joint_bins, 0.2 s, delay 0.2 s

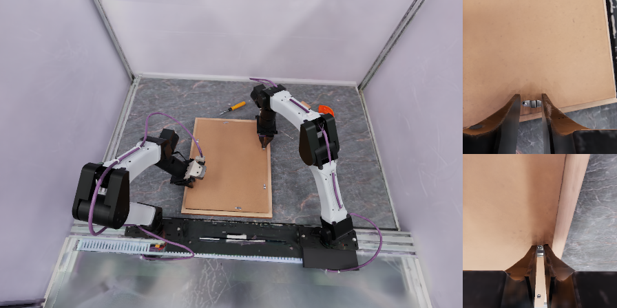R joints 29 138 118 -72 0 28, 365 -82 42, -3 -1 -100, 2 -100 1, 7. L joints -10 77 38 -52 42 90, 166 188 57, -14 -65 -74, -98 18 3, 21. Camera -166 33 910, 48 2 -88, 6 -100 1

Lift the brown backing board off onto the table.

128 128 128 128 128 128 0 128 128 128 128 128 128 0
